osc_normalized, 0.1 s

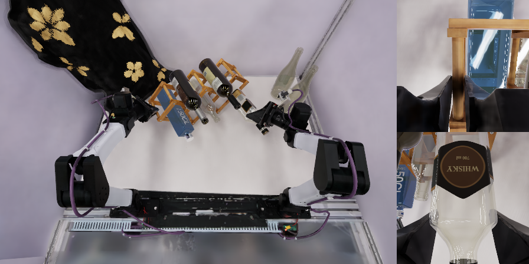R 374 -201 144, 68 70 -22, 36 -58 -73, 65. L 400 240 158, 79 -22 -58, 34 -63 70, 12. Camera -111 13 854, 49 3 -87, 1 -100 -3

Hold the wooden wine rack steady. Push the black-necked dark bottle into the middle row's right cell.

[0.005, -0.003, 0.005, -0.007, -0.005, 0.000, 0.43, 0.004, 0.000, 0.000, -0.004, -0.003, 0.003, 1.00]
